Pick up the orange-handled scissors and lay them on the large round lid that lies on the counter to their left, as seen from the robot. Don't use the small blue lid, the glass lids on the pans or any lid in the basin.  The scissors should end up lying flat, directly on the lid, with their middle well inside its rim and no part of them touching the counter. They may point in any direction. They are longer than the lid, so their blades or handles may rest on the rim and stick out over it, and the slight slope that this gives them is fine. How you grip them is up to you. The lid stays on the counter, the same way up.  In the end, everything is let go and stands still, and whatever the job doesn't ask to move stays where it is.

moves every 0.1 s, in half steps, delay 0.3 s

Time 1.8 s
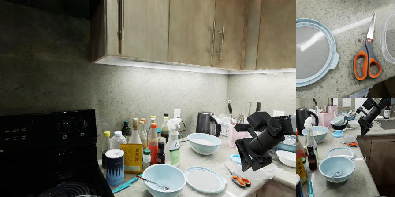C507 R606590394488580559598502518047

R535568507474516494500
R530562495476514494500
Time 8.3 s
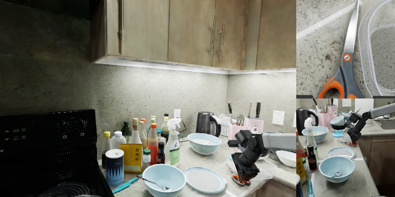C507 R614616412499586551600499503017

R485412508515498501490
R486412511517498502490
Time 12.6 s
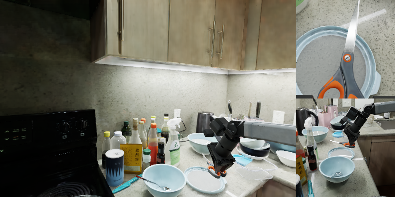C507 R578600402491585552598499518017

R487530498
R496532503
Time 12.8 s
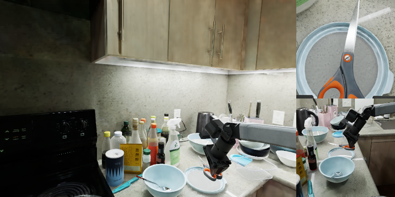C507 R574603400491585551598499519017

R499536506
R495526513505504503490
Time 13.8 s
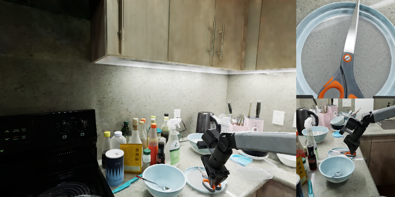C507 R573613397492588547598498519017

R496500516507502504490
R492498516507502504490
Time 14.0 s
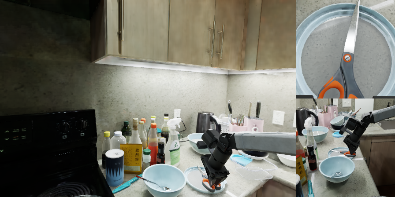C507 R572613398492587548598498519017

R492498516507502504490
R494500512505502503490
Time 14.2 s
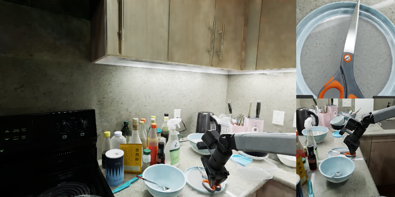C507 R572614398492587548598498519017

R497502510
R500502504
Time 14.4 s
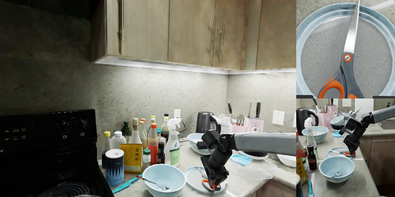C507 R572613398492587549598498519017

R501504503
R500504500
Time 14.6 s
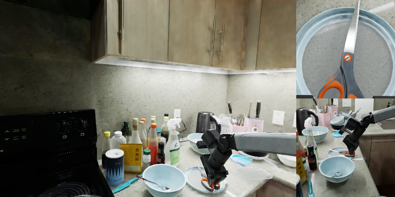C507 R572613399491586550598499519017

R501506498
hold
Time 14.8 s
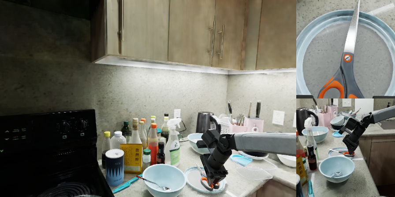C507 R571613400491586551598499519017

hold
hold
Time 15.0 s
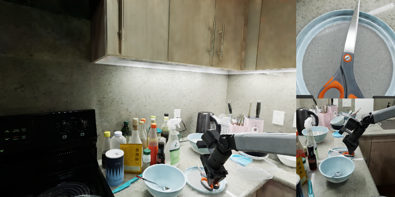C507 R572613400491586551598499518017

hold
R500496500500500500514
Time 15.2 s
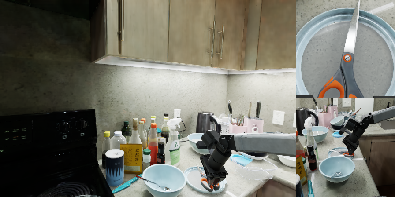C507 R572614400491586551598499518017

R500496500500500500512
R500496500500500500512
R500496500
R498482504502500501500
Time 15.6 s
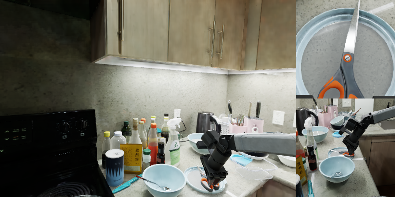C507 R572614400491586551598499518024

R499468506504500500500
R497442510506500501500
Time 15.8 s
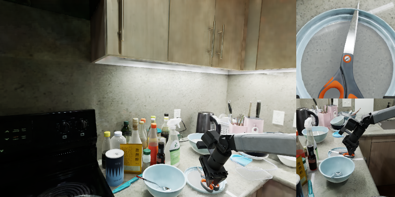C507 R572614400492586551598499518030

R501422507506500501500
R506398488507500499500
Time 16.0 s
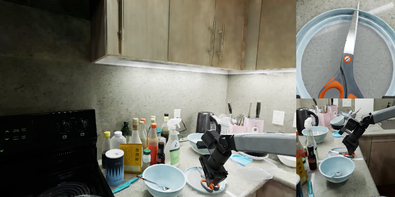C507 R572613400491586551598499518029

R511386465505500498500
R519400436
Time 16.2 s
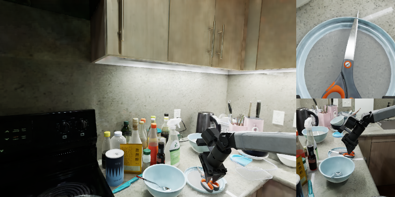C507 R571609402491584554598500518029

R518404426
R514420424
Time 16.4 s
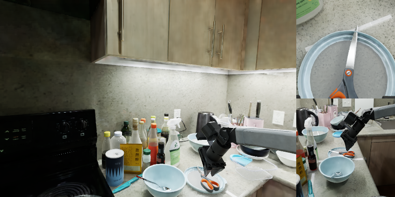C507 R570604404490582557598500518029

R510442433
R509462444
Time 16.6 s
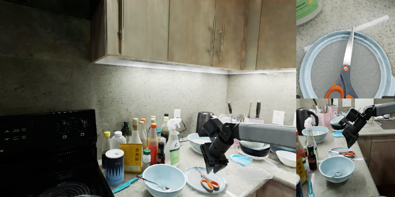C507 R572598401491581557599499517029

R509474448
R508474454
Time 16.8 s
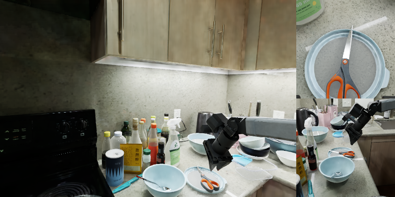C507 R573593397491581558599499517029

R505468460
R502462465
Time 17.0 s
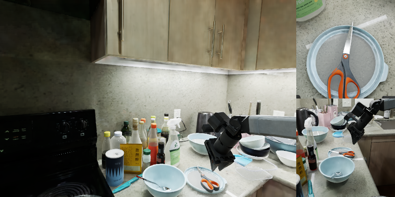C507 R573592393491582557598499517029

R501460467
R500460469505498503500
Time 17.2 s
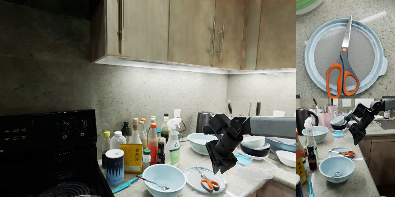C507 R574593391492583555599498517029

R498462477505498503500
R497462485507498504500
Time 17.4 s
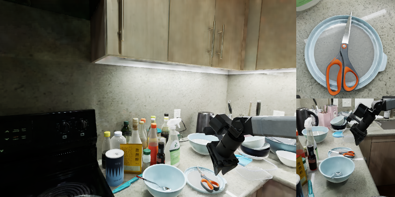C507 R574593389492583555598498517029

R497464489507498504500
R497466489507498504500
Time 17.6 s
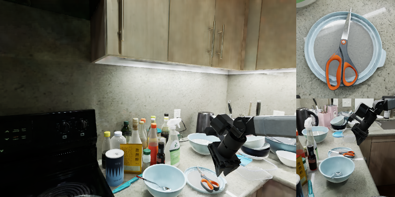C507 R575593387493584554598497517029

R496464491507498504500
R496464491507498504500
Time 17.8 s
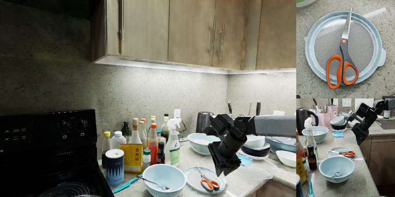C507 R575593387493584554598497517029

R496466494507498504500
R497476496
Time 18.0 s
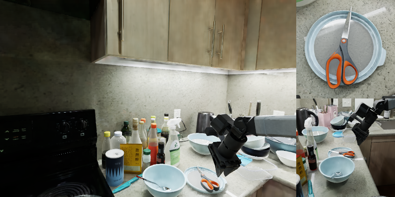C507 R575593386493584554598497517029

R499494497
R501508498
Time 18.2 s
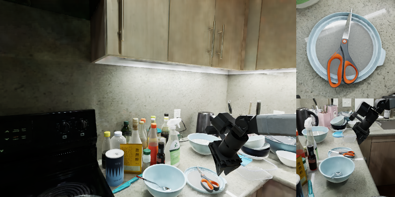C507 R575590386492583556598498518029

R501514498
R500510500
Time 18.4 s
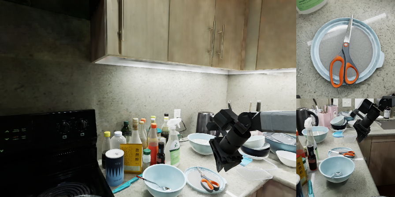C507 R574587386490581558598499518029

R500508500
R500508500
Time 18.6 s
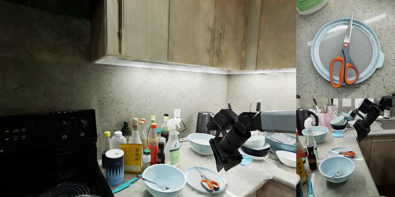C507 R574587385491581558598499518029

R500508500
R500508500
R500508500
R500508500
R500508500
R500508500
R500508500
R500508500
R500508500
R500506500
R500506500
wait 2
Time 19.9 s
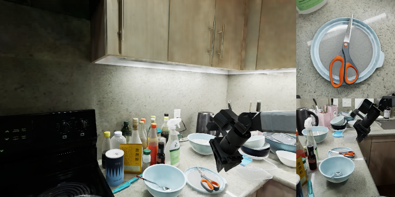C507 R574587385491581557598499518029

hold
hold
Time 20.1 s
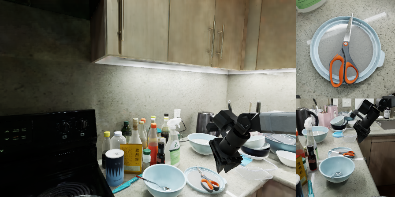C507 R574588385491582557598498518029

done
